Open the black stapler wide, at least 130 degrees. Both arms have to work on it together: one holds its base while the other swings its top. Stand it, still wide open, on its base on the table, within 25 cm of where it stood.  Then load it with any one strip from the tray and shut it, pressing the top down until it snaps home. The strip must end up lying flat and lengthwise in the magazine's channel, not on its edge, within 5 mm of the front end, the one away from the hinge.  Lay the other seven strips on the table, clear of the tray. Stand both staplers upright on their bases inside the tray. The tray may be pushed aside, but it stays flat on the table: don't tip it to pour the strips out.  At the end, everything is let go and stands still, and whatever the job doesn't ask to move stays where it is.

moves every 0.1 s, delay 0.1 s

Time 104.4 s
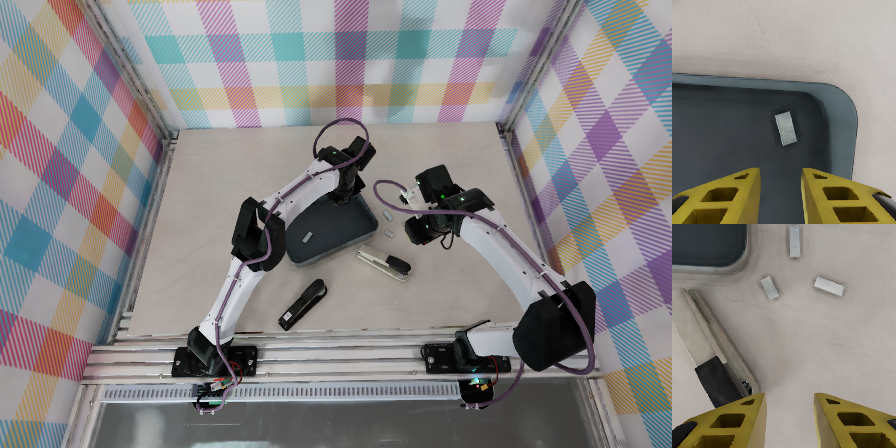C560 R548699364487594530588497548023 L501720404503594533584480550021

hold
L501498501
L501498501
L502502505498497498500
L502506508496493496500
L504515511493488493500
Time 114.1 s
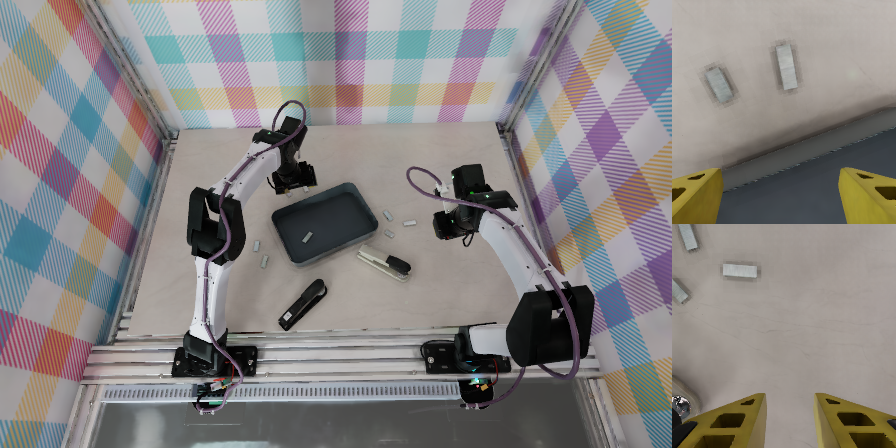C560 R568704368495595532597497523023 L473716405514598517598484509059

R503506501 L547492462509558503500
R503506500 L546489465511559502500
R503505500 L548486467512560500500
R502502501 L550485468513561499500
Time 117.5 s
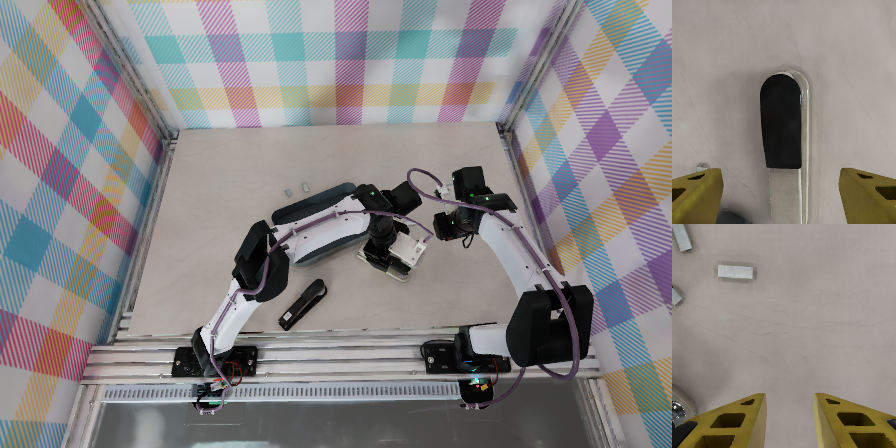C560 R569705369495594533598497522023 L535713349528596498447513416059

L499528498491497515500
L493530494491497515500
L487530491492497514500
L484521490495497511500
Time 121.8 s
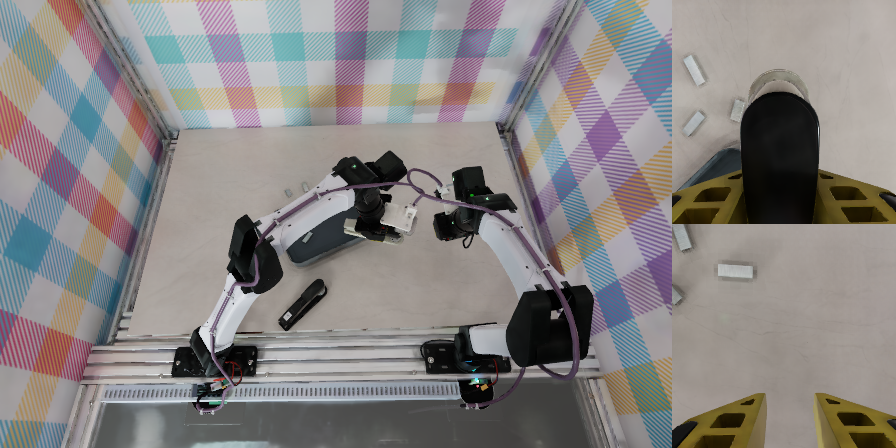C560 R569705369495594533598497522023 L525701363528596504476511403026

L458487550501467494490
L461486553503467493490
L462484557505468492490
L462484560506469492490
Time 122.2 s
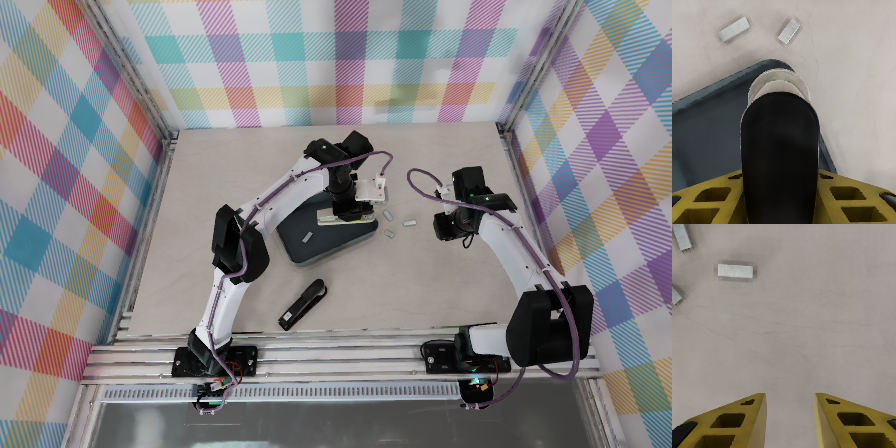C560 R569705369495594533598497522023 L507701380525597509514505401026

L466498556506472493490
L471511553507475493490
L487528538505483496490
L498544524501490499490
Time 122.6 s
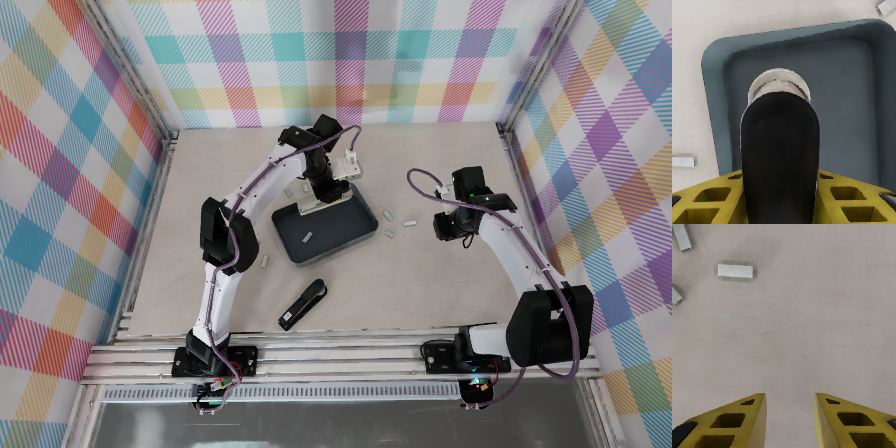C560 R569705369495594533598497522023 L494705393523596515540505408026

L506542516498495502490
L510543513495498504490
L509539511494499505490
L507530508495499504490
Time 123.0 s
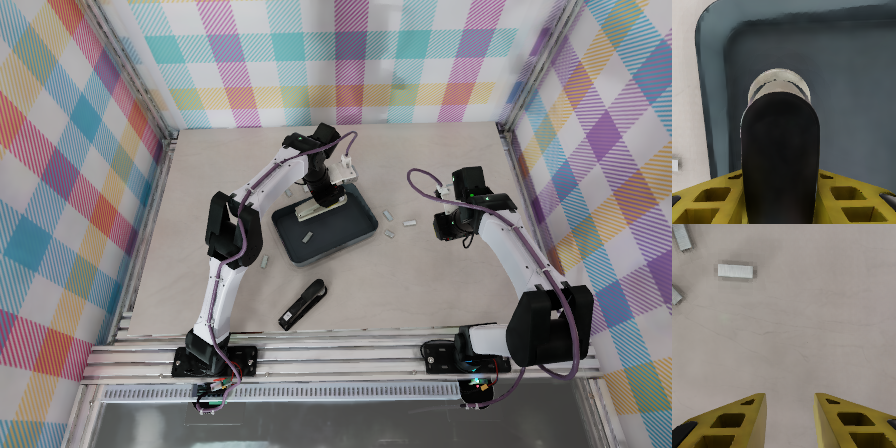C560 R569705369495594533598497522023 L494716396519598510543501410026

L504519503496500503490
L503514500497500502490
L503514500
L503516500
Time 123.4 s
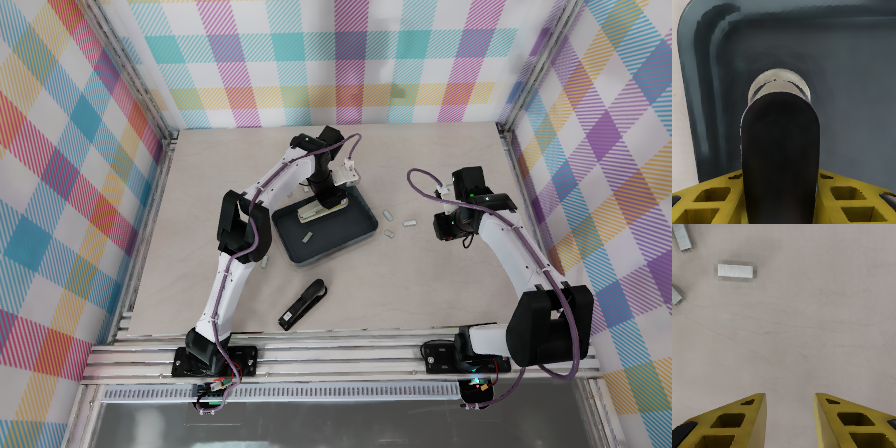C560 R569705369495594533598497522023 L495721398516598507543499410026

L503515500
L503514500
L503515499
L502515499
L502515499
L502515499
L503514499
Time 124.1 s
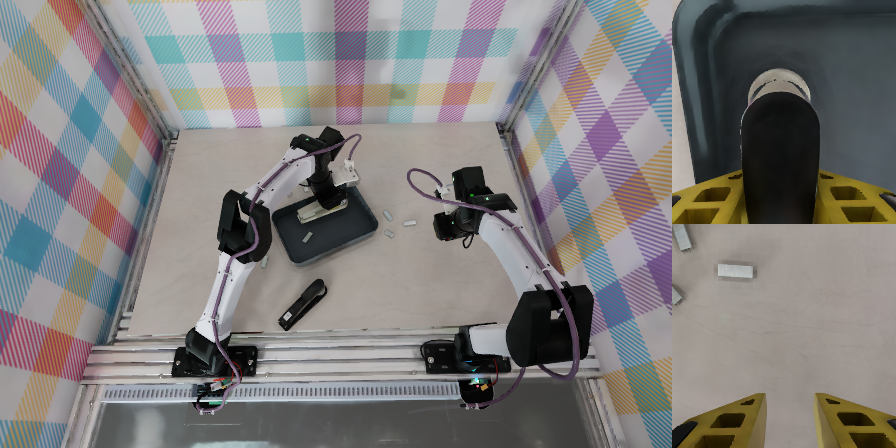C560 R569705369495594533598497522023 L494722397516599505543498410026

L503510501
L504504503
L503499504
L501497504
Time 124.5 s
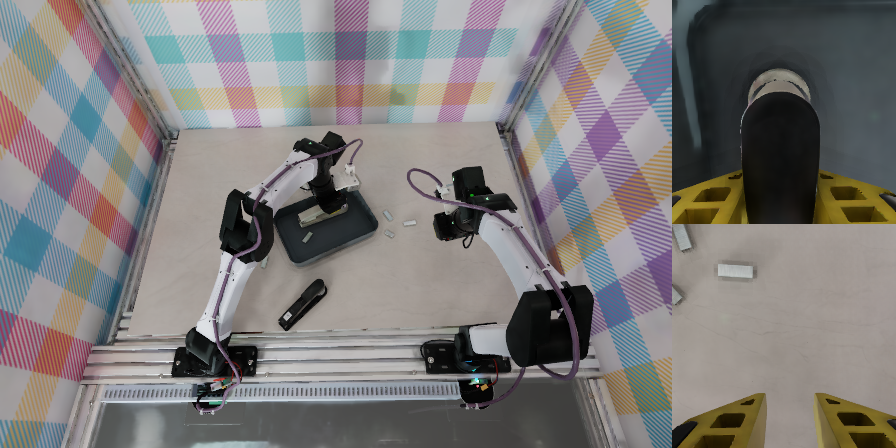C560 R569705369495594533598497522023 L495725396515599504543497410026

L500498502
L500498501
L499498500
L499498500
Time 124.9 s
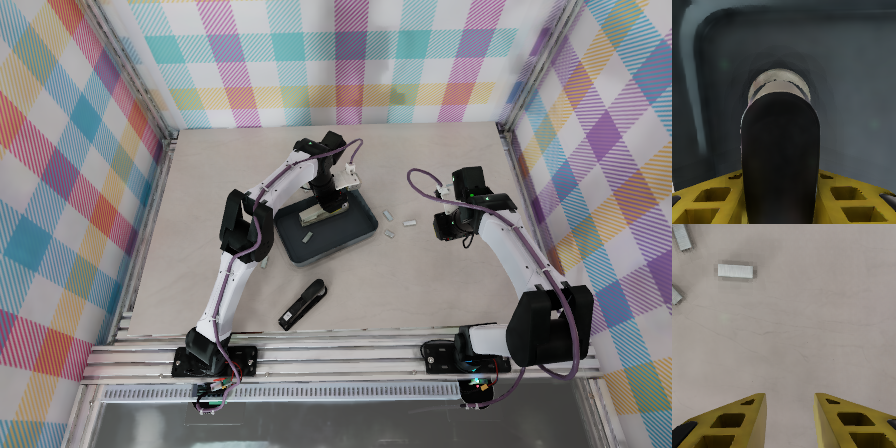C560 R569705369495594533598497522023 L495725397515599505543498410026

L499498500
L499498500
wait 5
L500498500500500501519
L500498500500500501519
L500497500500500501514
L500497499
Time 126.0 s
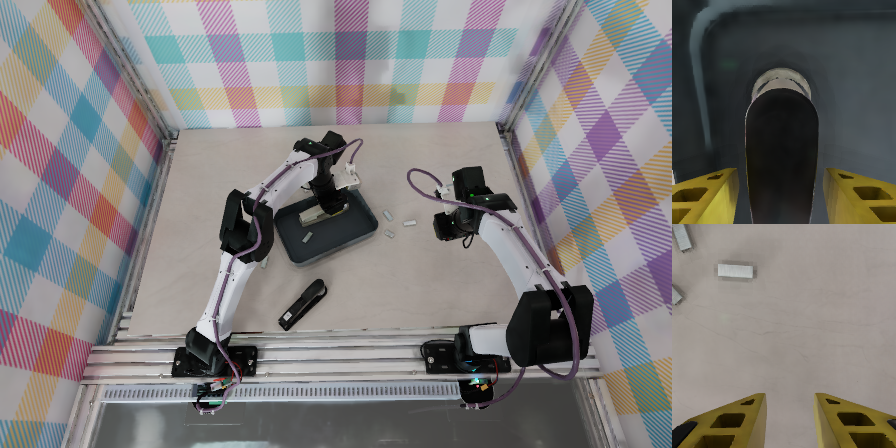C560 R569705369495594533598497522023 L495725398515599506543499410043

L500492499502500499500
L500488498503500498500
L500479498505500496500
L500469499508500494500
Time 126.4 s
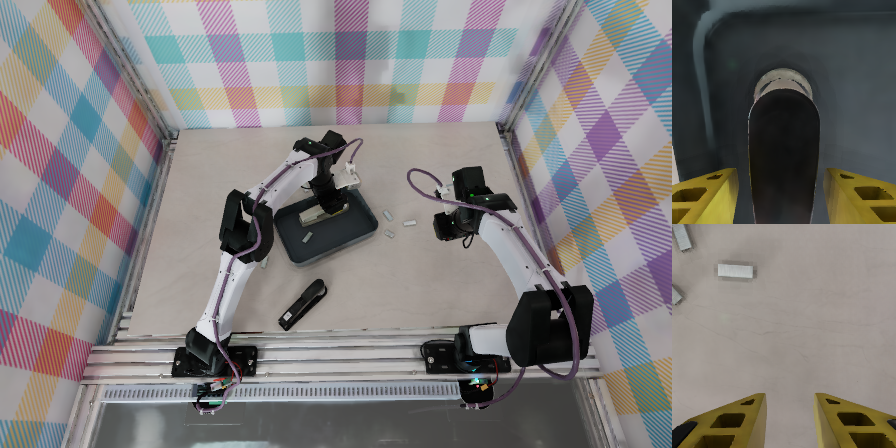C560 R569705369495594533598497522023 L495725397515599505543499410044

L502464502510500493500
L504466504510500493500
L503471502508500494500
L502478497505500496500
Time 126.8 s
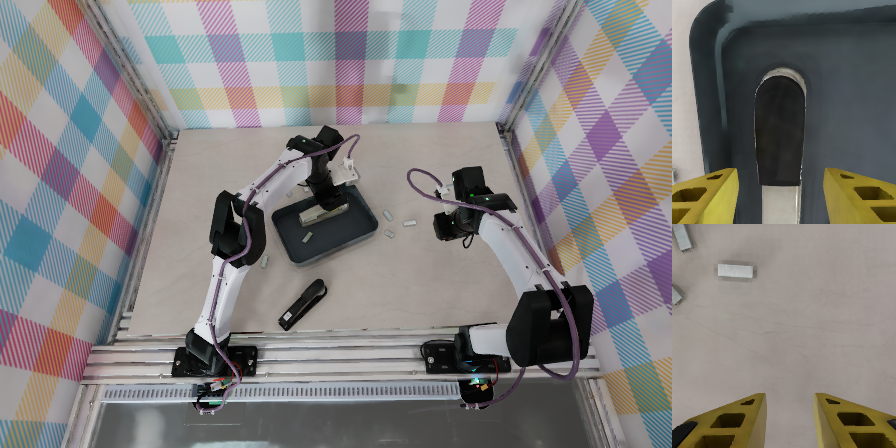C560 R569705369495594533598497522023 L495716397519597513543504410044

L498483482504498495500
L496485470505497493500
L495486456507495489500
L499483454512494485500
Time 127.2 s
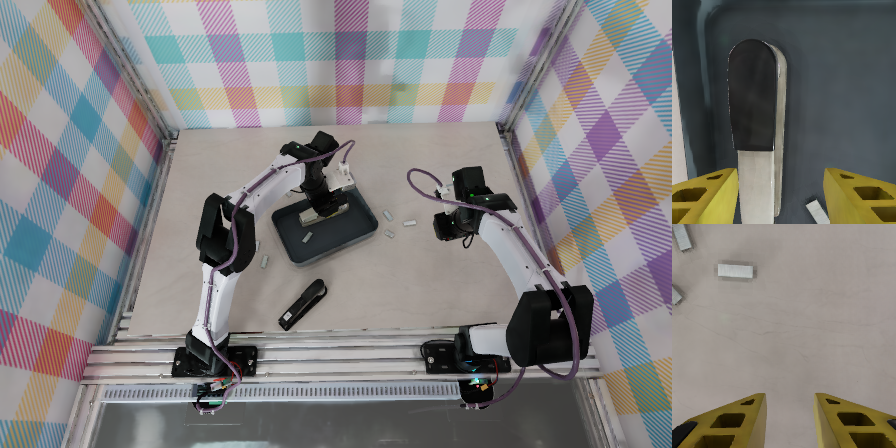C560 R569705369495594533598497522023 L491716388519597512545502411044

L500483451515491480500
L502484450517489476500
L502485449518488473500
L504484451519487471500
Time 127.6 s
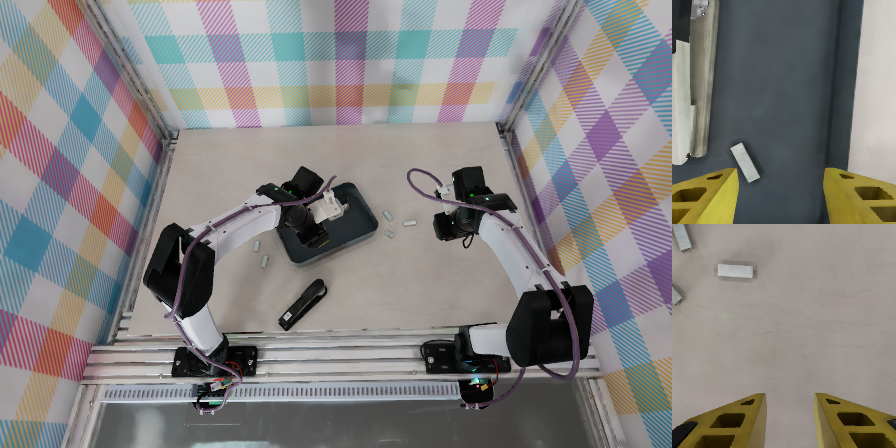C560 R569705369495594533598497522023 L485715366528593522552504415044

L504483453519486471500
L503482454519486472500
L501483459516486475500
L499484462514486478500
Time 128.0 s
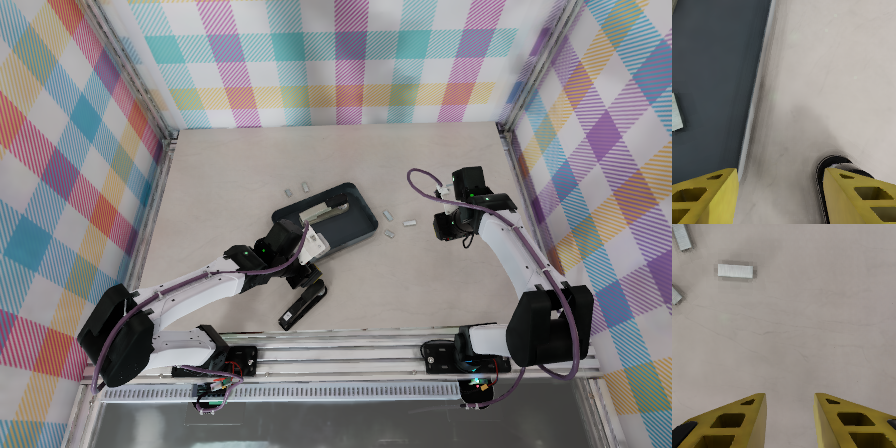C560 R569705369495594533598497522023 L483714341547580538560502420044

L498488471511487482500
L496494476509488485500
L495502490506489489500
L496507499504490492500
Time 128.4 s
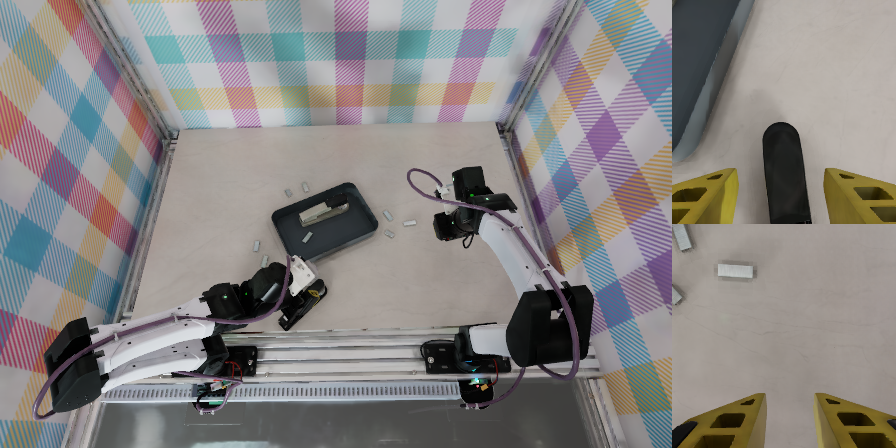C560 R569705369495594533598497522023 L482713328554570546565501424044

L499504506504492494500
L502498507504494494500
L504495507504496494500
L504495506504497495500
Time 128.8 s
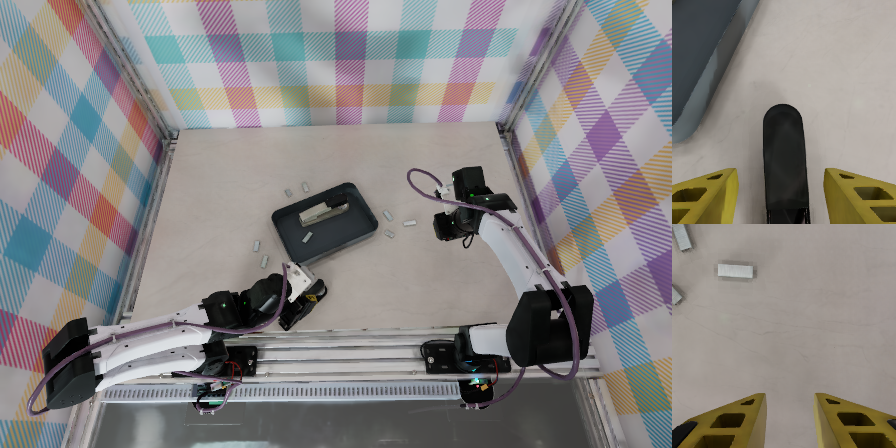C560 R569705369495594533598497522023 L480715328552570550569500427044

L503496505503498495500
L503497504503498496500
L503497504503499496500
L503496503502499497500
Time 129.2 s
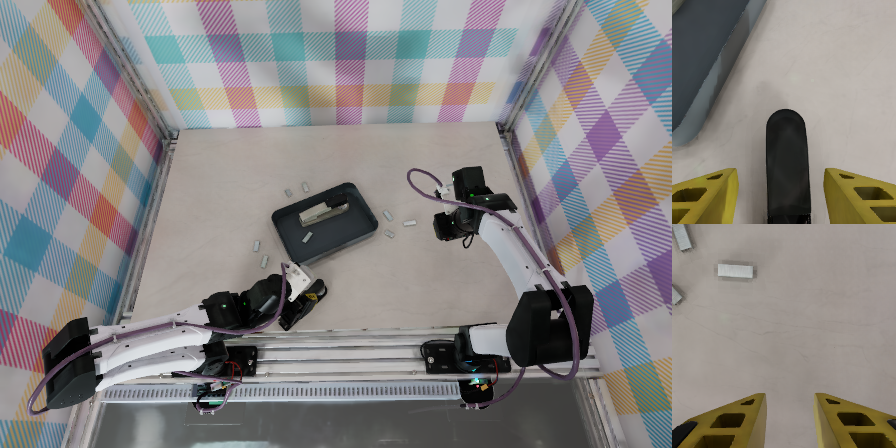C560 R569705369495594533598497522023 L481715329552568551570500428044

L502496502502500497500
L501497501
hold
hold
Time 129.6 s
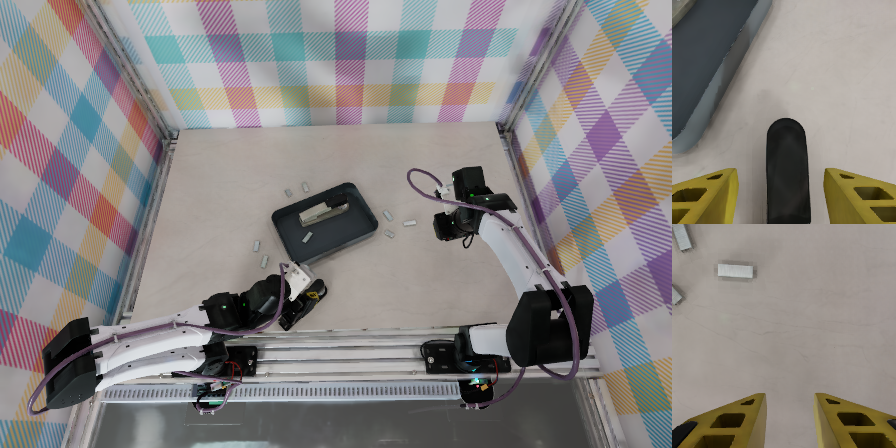C560 R569705369495594533598497522023 L481714330554566553570500429044

hold
hold
hold
hold
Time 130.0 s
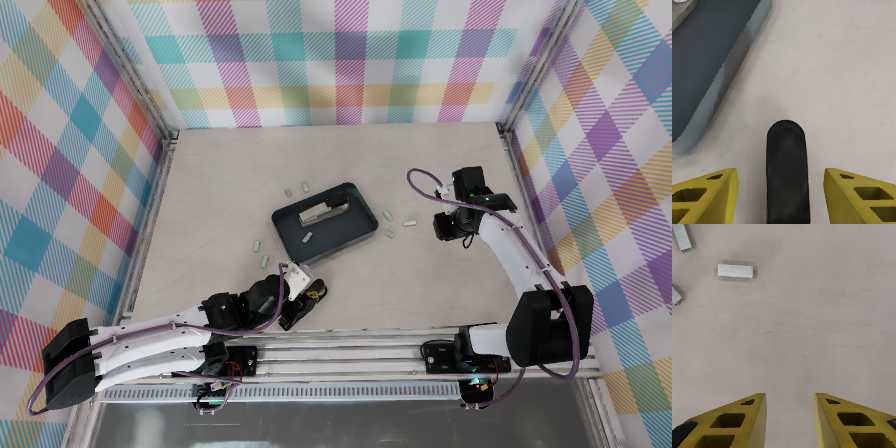C560 R569705369495594533598497522023 L481714330554565553570499429044

hold
L505508502499499501516
L510514505499498501516
L513523509500497501508
L513529510500496500500
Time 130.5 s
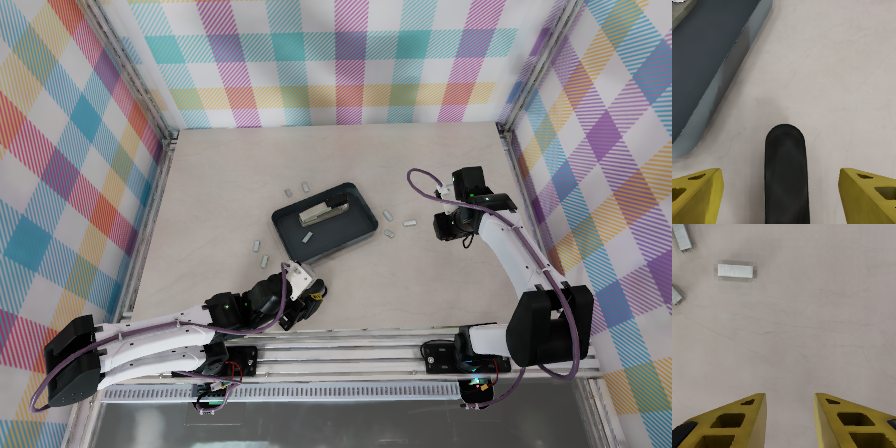C560 R569705369495594533598497522023 L482716331553566553571500429059

L511522509501496498500
L512509509502497495500
L512498508503498493500
L509496506502499494500
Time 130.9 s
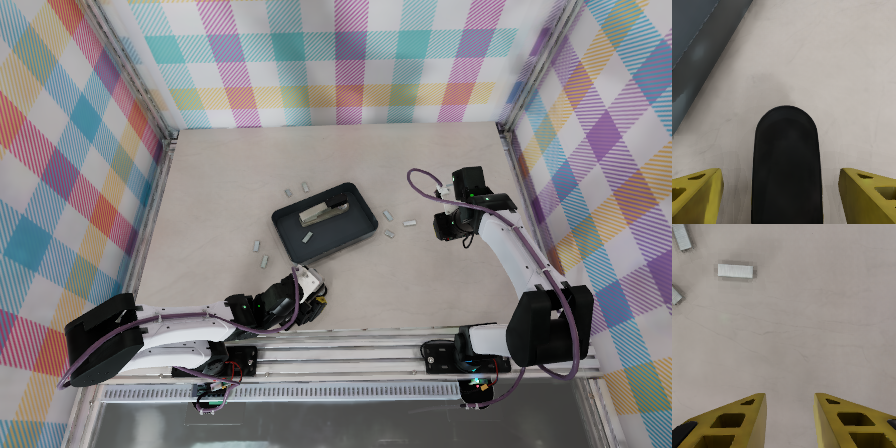C560 R569705369495594533598497522023 L484726332550568553572502431059

L504497504501499497500
L502500502
L501502500
L501502500
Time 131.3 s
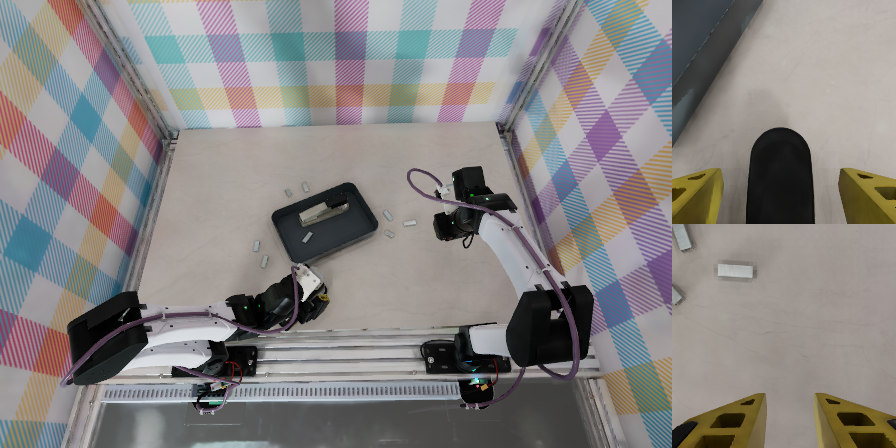C560 R569705369495594533598497522023 L486724333552565555572500431059

L500502501
hold
hold
hold
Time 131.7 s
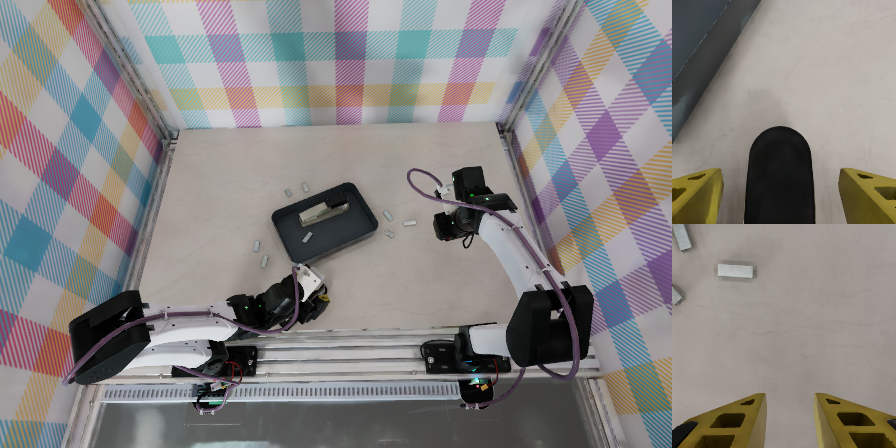C560 R569705369496594533598497522023 L486725333552566554572500431059

hold
R493501497501498501532 L501499500500499499461
R486501494502496502532 L501500500500500499461
R473503488504491505516 L501499500500500500480
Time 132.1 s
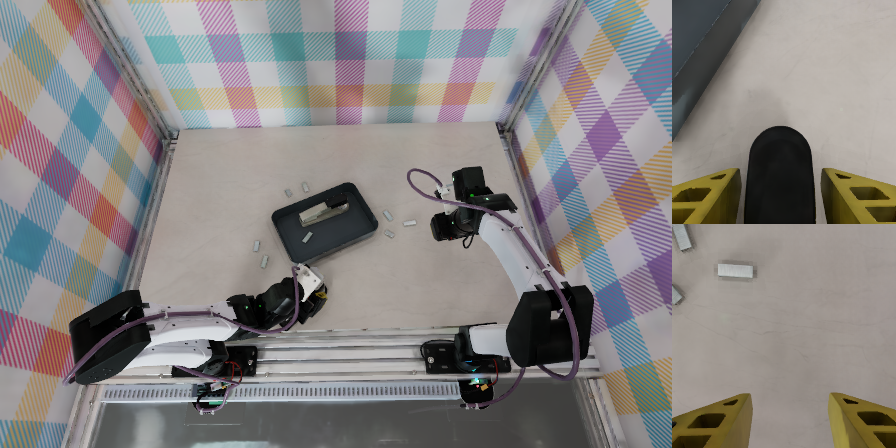C560 R569706368495594533597497523054 L486725333552566554573500431027

R462503486506486508500 L500499501500500500494
R450504484509480512500 L500499500500500500494
R443503484511475516500 L500499500500500500494
R439502485513471518500 L500491500500500500504
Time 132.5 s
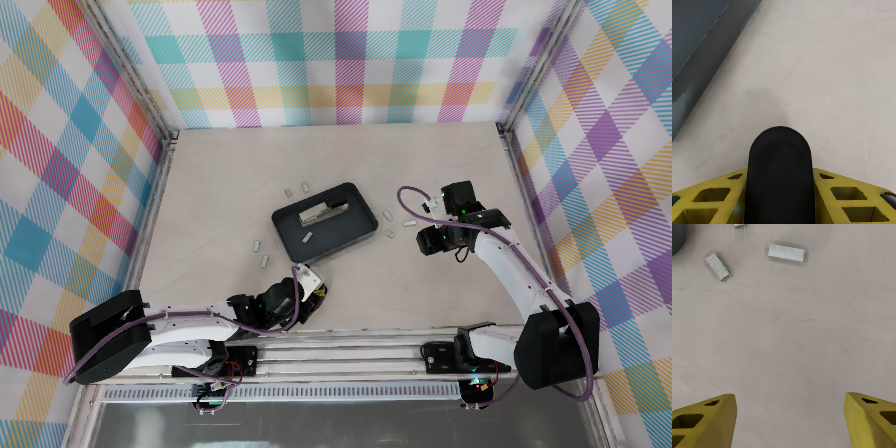C560 R559708361485593534593502536054 L486725333552566554573500431027

R438499486514468520500 L500483500
R437497487516465521500 L500481500500513500500
R436495487517464522500 L502479500501524499500
R435493486518463523500 L505480500501536498500
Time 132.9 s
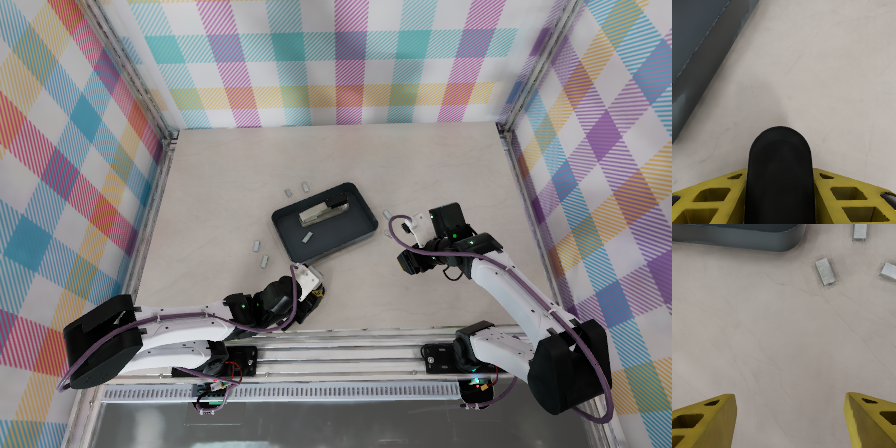C560 R543711353461586533578512562054 L484724334552567552571499430027

R435491486518462524500 L510482493502546498500
R434489485519462524500 L514483488502552497500
R434488483519462525500 L517482485502555496500
R433490481518463524500 L517484483502553495500
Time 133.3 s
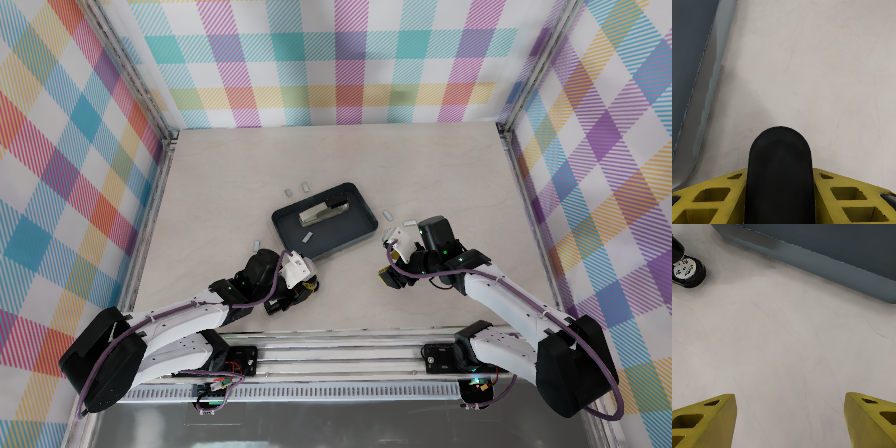C560 R526713346435572525550516585054 L481723337563570533548498412027

R434491479517464523500 L514486481502549493500
R436490480516469522500 L511494480502538492500
R440489481515472521500 L508501481501527493500
R448491485513479518500 L507503483500518493500
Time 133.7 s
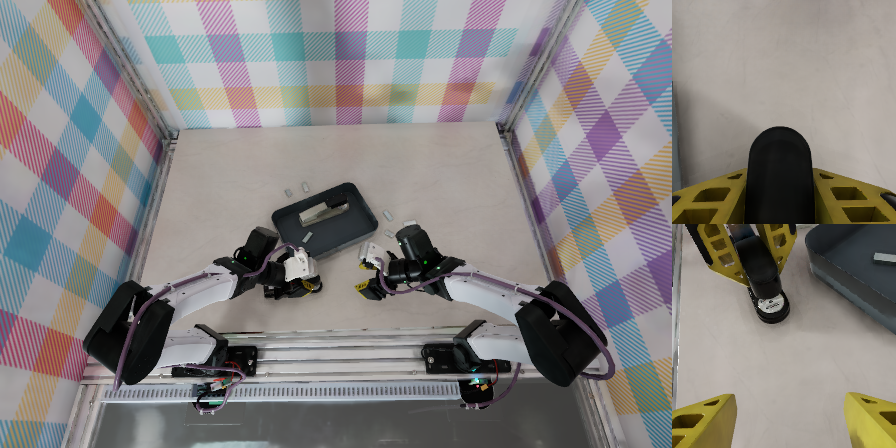C560 R509715338419559507518513598054 L482723336571569509513499401027

R454494488511484515500 L506502487499513494500
R465498493509490512500 L505499490499509494500
R473501497506494509500 L504499491498507496500
R483498500504497507500 L502499491498505497500
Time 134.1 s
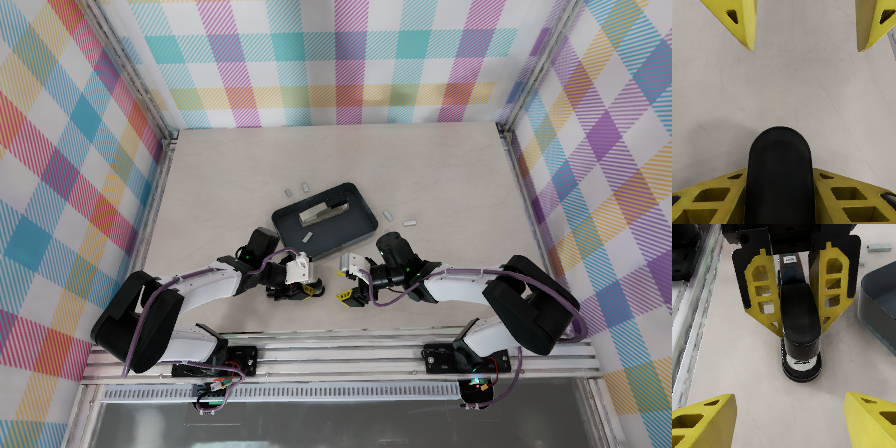C560 R496717334414550498501506600054 L484725334574567503504500400027

R489496500503498506500 L502499491497505497500
R492495500502499505500 L501499491497504497500
R493498499501499504500 L501499491497504497500
R495500498501499503500 L501499492497504497500
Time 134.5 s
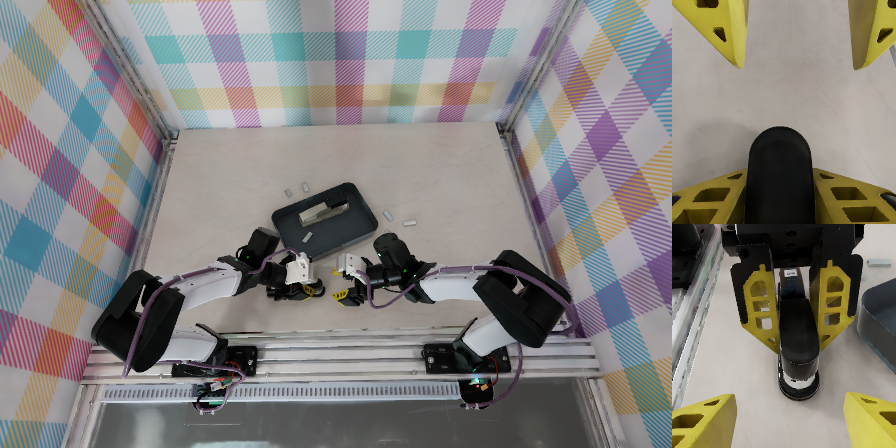C560 R495716335412548499501504600054 L484725334575567502502500400027

R495501498 L501499492497503498500
R497501498 L500499494498502498500
R497499499 L500499495
R498499499 L499500496
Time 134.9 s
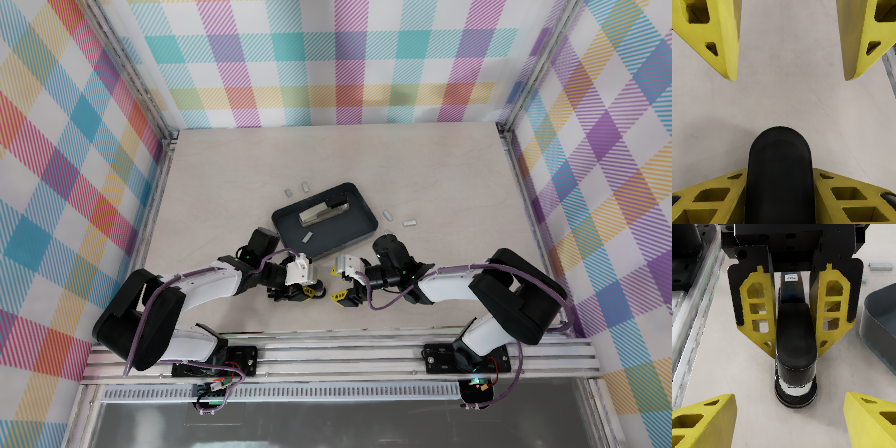C560 R494716334411547499500503600054 L484724333576565500500499400027

L499500497
L499501498
L499501498
hold
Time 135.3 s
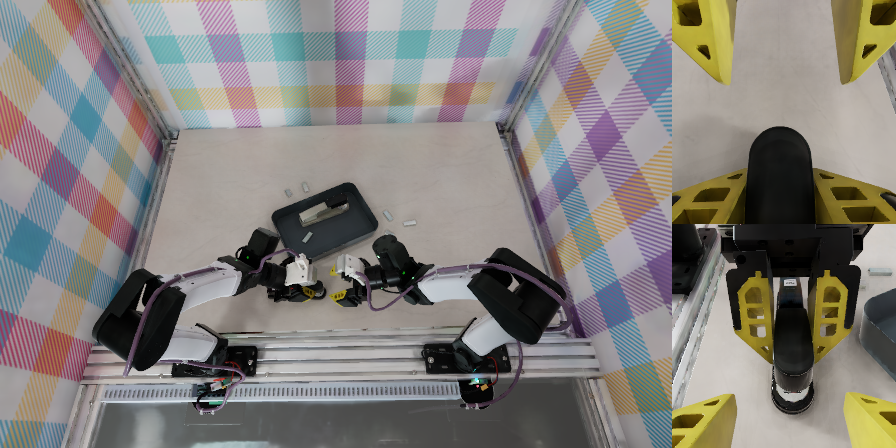C560 R493716334411546499500503600054 L484724332576565499499499400027

hold
hold
hold
hold
hold
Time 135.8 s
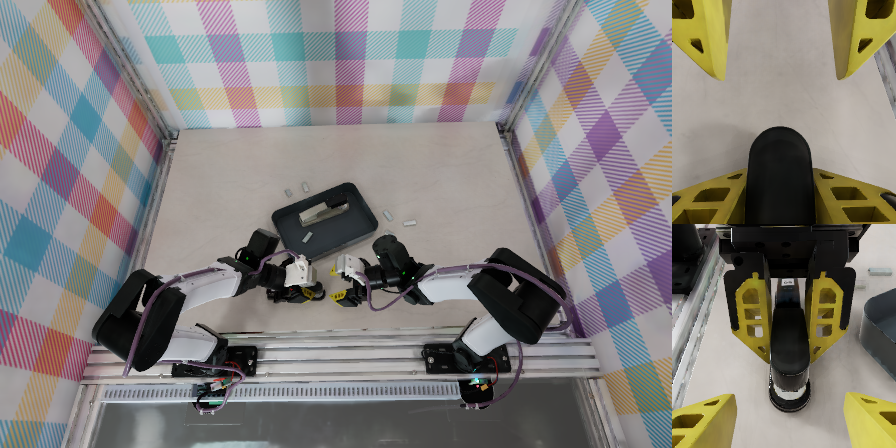C560 R493716334411546499500503600054 L484725332576565498499498400027

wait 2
R496506500 L500499502
R492511500 L500499502
R485519501 L501499502
R480521504 L501499502
R477518507503502503500 L501499502
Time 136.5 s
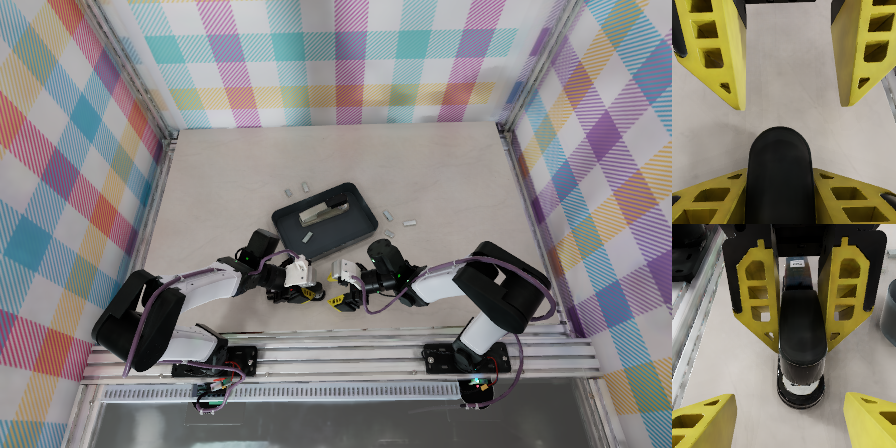C560 R491723332413548495498507600054 L484725332576565498499498400026

R476513511504503504500 L500499502
R476502514506503506500 L500499502
R477497516507503506500 L501499502
R481499511504502504500 L501499502
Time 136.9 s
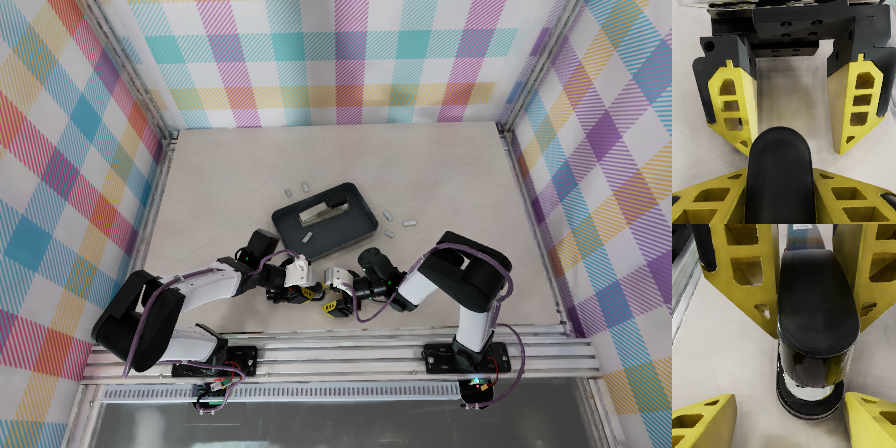C560 R487731331413549495498507600054 L484725332576565498500497400026

R486501509503503503500 L501499502
R491501509502503502500 L501499502
R494501508501503501500 L501499502
R496501508501503500500 L501499502
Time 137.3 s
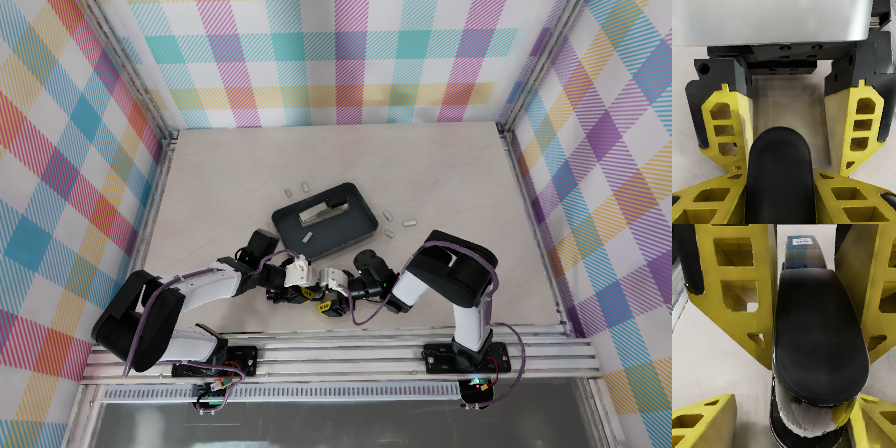C560 R484731332411545496497504600054 L484725332576565498500497400026

R496501508500503499500 L500499503
R496501508500503499500 L500499503
R497501508500503499500 L501499502
R497501506 L501499502
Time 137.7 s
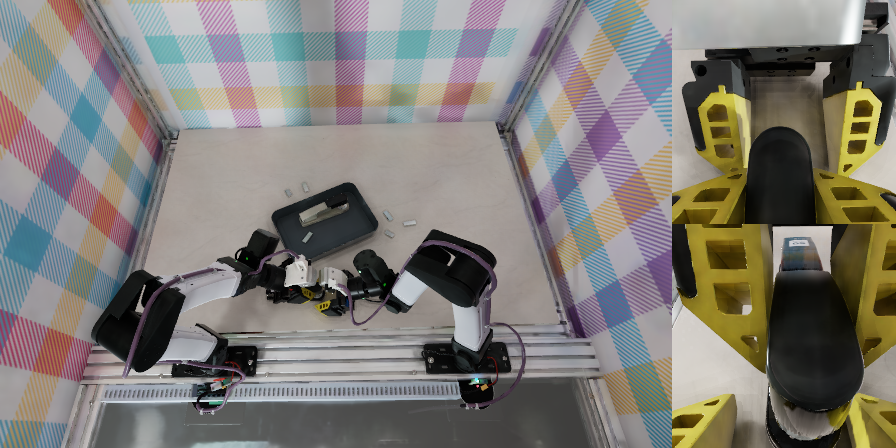C560 R483731332411545497498504600054 L484725332576565498500497400026

R499501504 L501499502
R499501502 L500499502
R500501501 L501499502
L501499502
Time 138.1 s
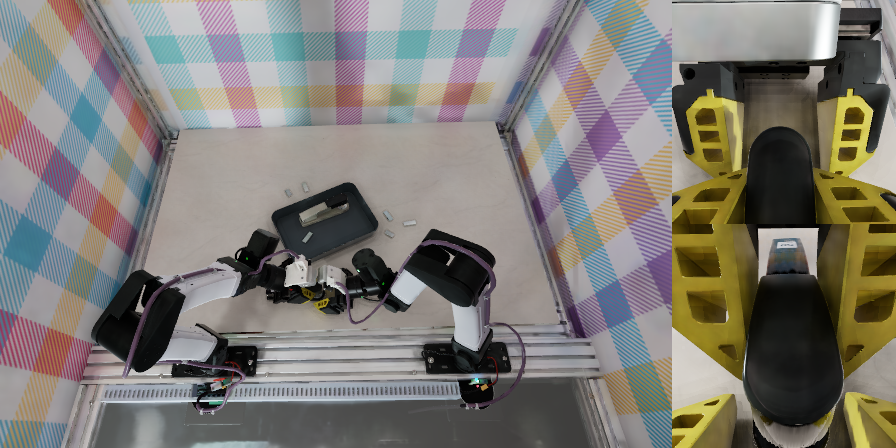C560 R483731334411546498500503600054 L484725332576565498500497400026

L501499502
L500499502
R501501499500500499469 L500499502
R501501499500499499469
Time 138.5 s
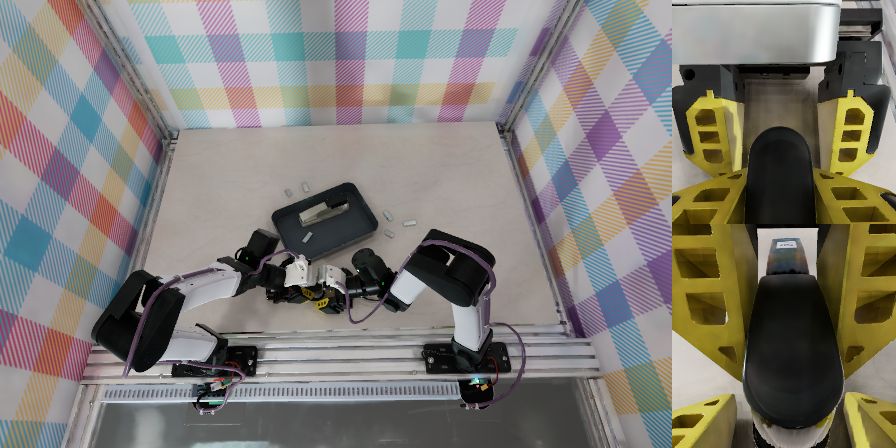C560 R482731334411546499500503600047 L484725332576565498500498400026

R501501499500499500484
R501501499500499500489
R501500499500499500489
R501501499500499500489
L500494501
L499489501
L497482501
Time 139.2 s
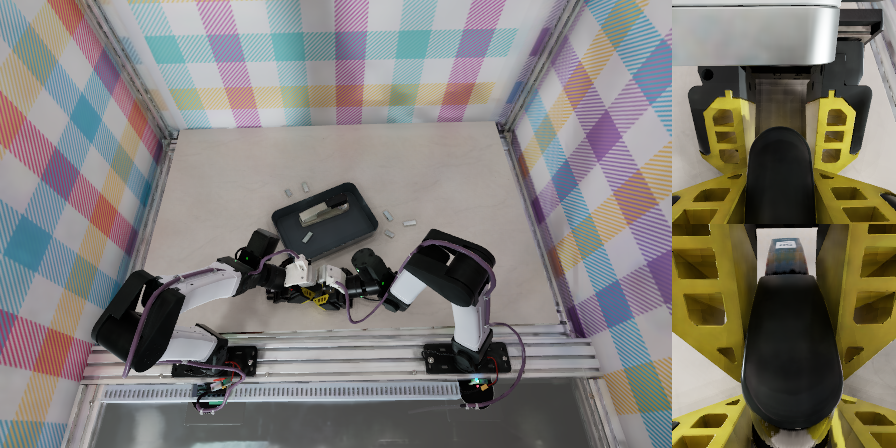C560 R482731334411546499500503600035 L484725332576565498500497400026

R501501498 L495475500
R502503497 L491467500
R505506496 L489461499
R507510495498500495490 L483459498499501497500
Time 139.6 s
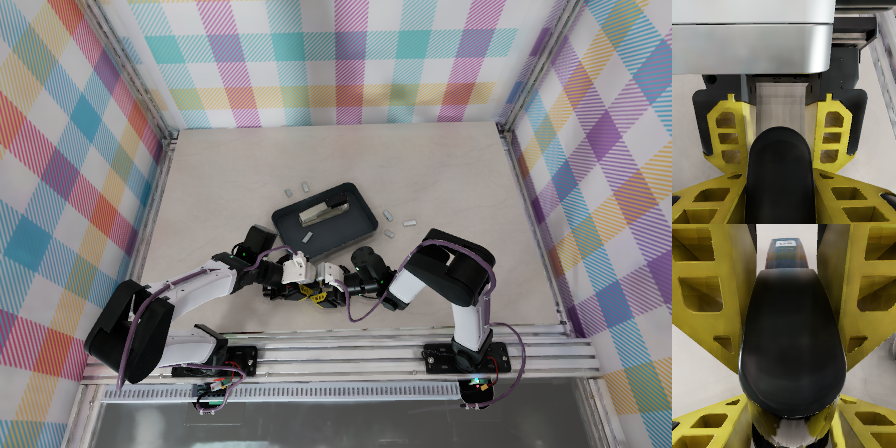C560 R481728335409542499499501600035 L482720332574567500500499400027

R508512495498500495490 L478460497498501498500
R508513493498499494490 L471468495497501505500
R503505494 L469474496499501511500
R499500496 L466477498500501514500
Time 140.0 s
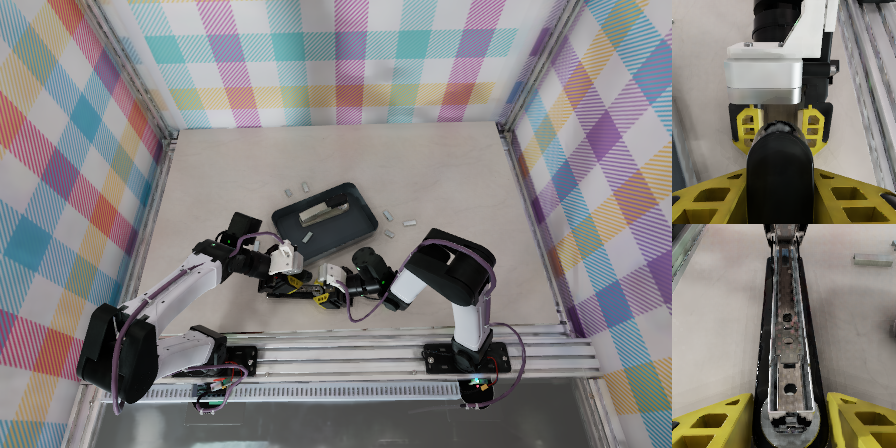C560 R483731335411545499501503600035 L476707333575566498500497400027

R499500496 L462480497501501516500
R499500496 L459485497501501517500
R499500496 L456489496501501519500
R500500496 L454494496501501520500
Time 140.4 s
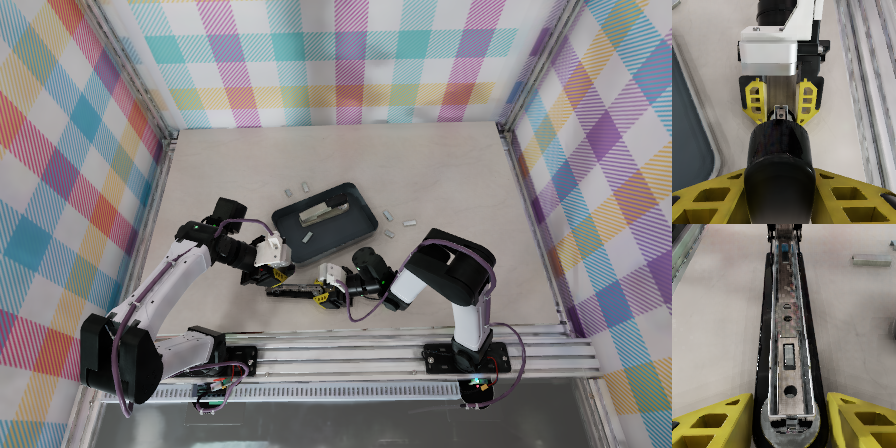C560 R482731335411545500501503600035 L466699333566575498500497400027

R500500496 L452498496500501521500
R500500496 L450504497500501521500
R500500497 L449508498500501521500
R501500497 L448513498500501521500
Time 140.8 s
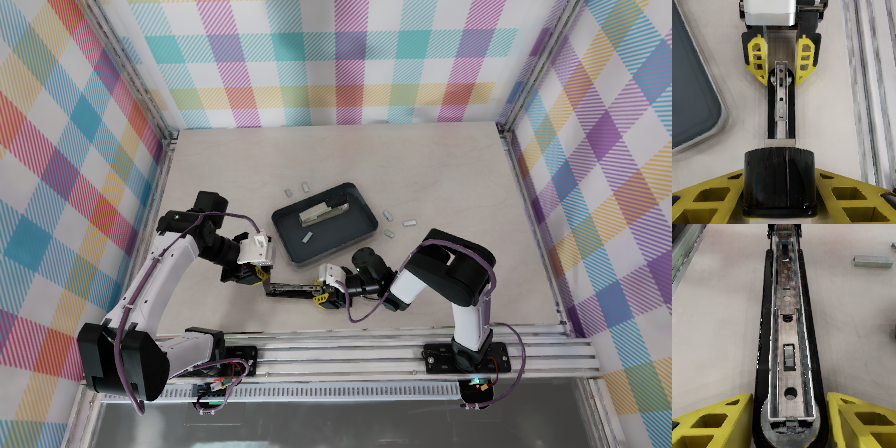C560 R482731335411545500501503600035 L457697333557582499501498400027

R501500497 L448517499500502522500
R501500497 L449521499499502523500
R501500498 L450524500499502523500
R500500498 L451529500499502523500
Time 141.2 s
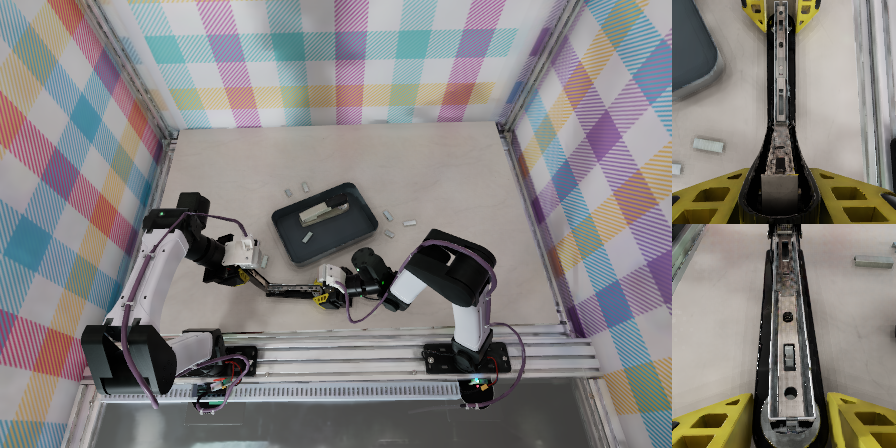C560 R482731335411546500501502600035 L446700333546589499501499400027

R500500498 L449534500499501524500
R501500497 L451539499499501525500
R501500498 L452544500499501526500
R501500498 L455548500499501526500
